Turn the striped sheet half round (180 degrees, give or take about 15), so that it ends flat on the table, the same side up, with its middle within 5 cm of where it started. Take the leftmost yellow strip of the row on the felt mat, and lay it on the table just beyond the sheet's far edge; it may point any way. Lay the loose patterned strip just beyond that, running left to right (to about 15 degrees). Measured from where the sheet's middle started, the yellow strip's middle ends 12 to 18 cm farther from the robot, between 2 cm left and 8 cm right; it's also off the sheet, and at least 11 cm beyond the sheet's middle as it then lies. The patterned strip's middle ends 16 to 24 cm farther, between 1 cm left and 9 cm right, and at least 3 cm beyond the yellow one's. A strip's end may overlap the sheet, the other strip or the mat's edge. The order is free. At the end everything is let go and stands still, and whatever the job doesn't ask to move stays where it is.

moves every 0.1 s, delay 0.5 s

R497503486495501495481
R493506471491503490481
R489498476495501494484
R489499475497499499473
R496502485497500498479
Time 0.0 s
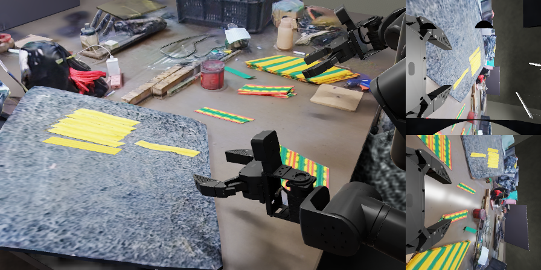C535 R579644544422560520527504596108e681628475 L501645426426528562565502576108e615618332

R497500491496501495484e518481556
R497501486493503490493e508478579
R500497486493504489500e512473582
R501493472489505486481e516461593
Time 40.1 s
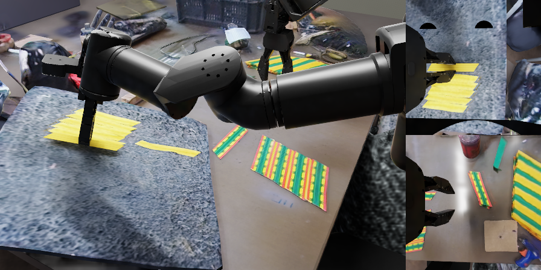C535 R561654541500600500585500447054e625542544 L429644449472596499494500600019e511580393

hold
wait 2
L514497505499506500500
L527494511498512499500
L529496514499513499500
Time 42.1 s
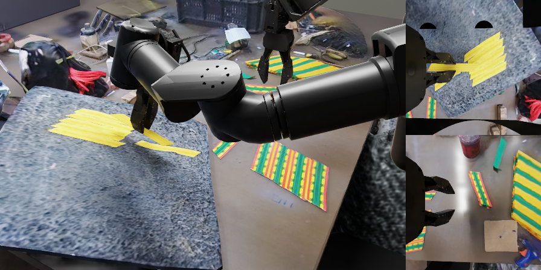C535 R561654541500600500585500447054e625542544 L466645464480598508559506581019e510582386

L529511512497519499500e502492515
L529510512497519498500e501490514
L528509510496520499500
L530510512497520499500
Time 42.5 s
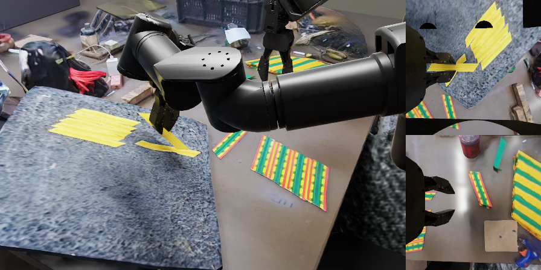C535 R561654541500600500585500447054e625542544 L478649468484598508579508560019e510580390

L531510513498519499500
L533510513497519498500e503490514
L531510511496520499500e503486515
L528509511497520500500
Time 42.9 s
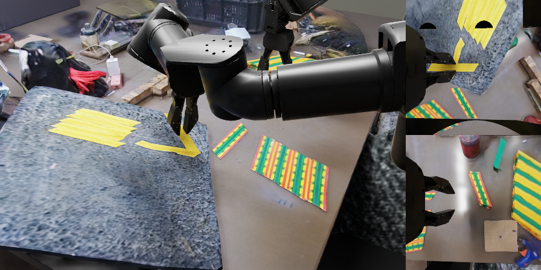C535 R561654541500600500585500447054e625542544 L490653473488599507593509536019e511578397

L529511510497520499500
L530511510497520499500
L530511510496521500500e507479519
L529513510496520500500e509479521
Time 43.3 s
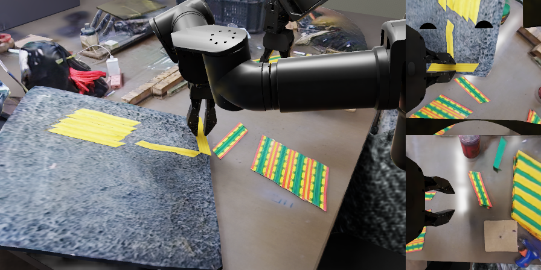C535 R561654541500600500585500447053e625542544 L503658478493600507599506509019e513576403

L525515509496519501500
L514511504498511501500
L515512504498508500500
L517514506498508500500
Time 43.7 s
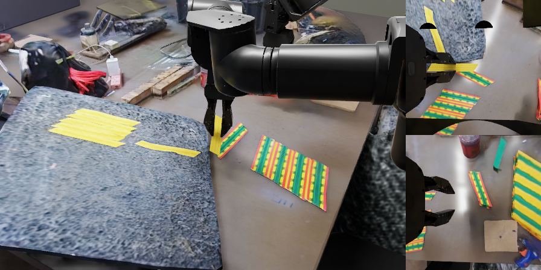C535 R561654541500600500585500447053e625542544 L517662483498600505598502480019e515572409

L520515506499508500500
L514514504499506500500
L512512503499505500500
L509508502499503500500
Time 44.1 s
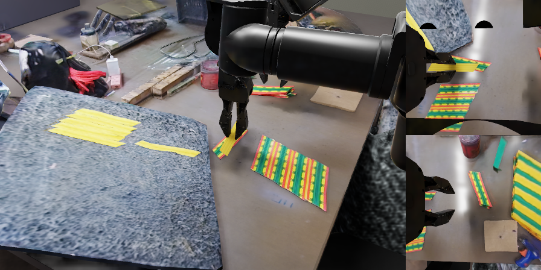C535 R561654541500600500585500447053e625542544 L524667486499600502592502462019e519568416

L504508500
L502509501499501500500
L502509500
L502508500499501500500
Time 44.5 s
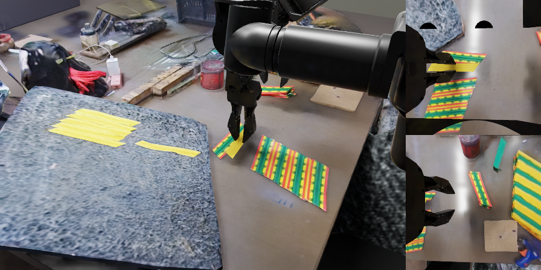C535 R561654541500600500585500447053e625542544 L532671489499600501588501453019e521569419

L502509500500502501500
L502508500
L501505499499501500508
L500501500499500500508
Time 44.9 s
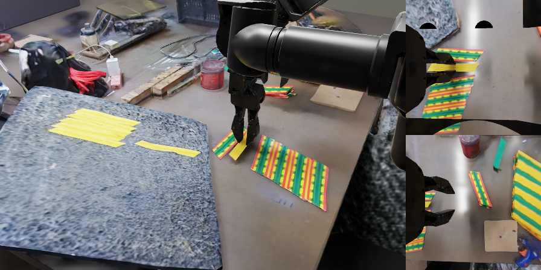C535 R561654541500600500585500447053e625542544 L533674489500600500588500452019e523571421

L499500500500500501506e500505499
Le499505498
L502501499
hold
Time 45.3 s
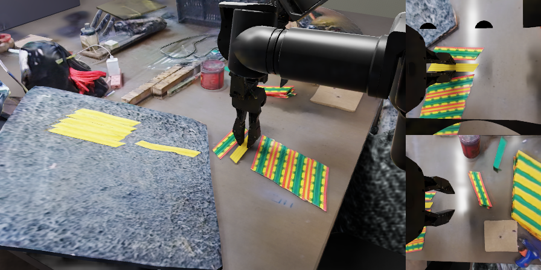C535 R561654541500600500585500447053e625542544 L534676489500600500587500450020e523572422

hold
hold
L499482499
L500464498
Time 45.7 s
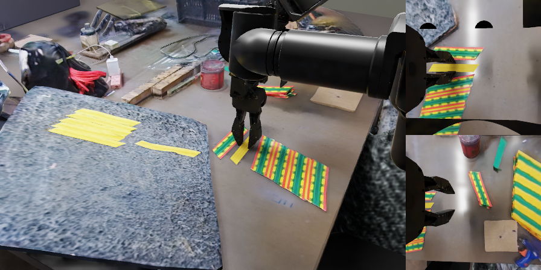C535 R561654541500600500585500447053e625542544 L534676489499600500587501450026e523573422

L497452492
L496451481
L494452475
L495453474
L497472485
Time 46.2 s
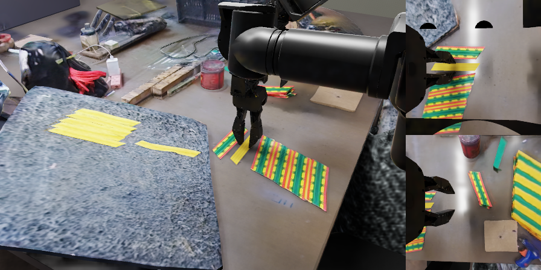C535 R561654541500600500585500447053e625542544 L534670488499600499587500450026e521570419

L498490497e499488495
Le501493500
L497499501
hold
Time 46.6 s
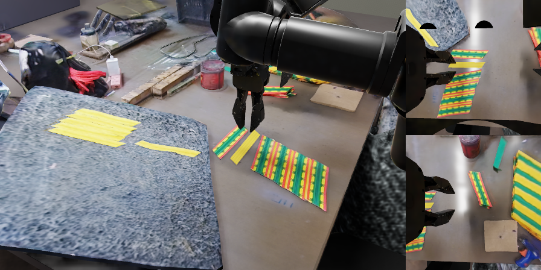C535 R561654541500600500585500447053e625542544 L533651478500600499587500451026e517560412

hold
hold
hold
hold
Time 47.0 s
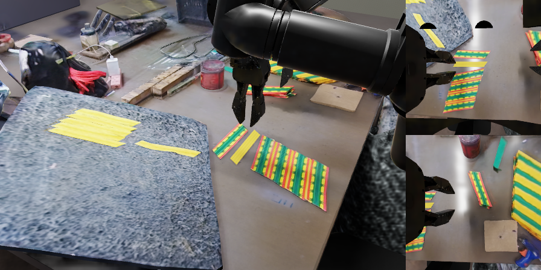C535 R561654541500600500585500447053e625542544 L532649477499600500587501450026e515556409

hold
hold
hold
hold
